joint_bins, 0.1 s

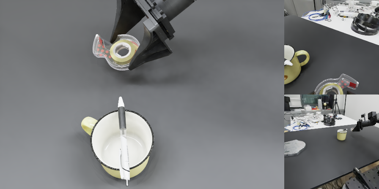R joints -23 142 100 3 -51 -33, 580 -119 69, 75 53 -39, 58 -82 0, 60. Camera 526 211 557, 3 -45 -89, -100 -7 0

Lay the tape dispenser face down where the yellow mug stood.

128 137 134 141 121 133 172
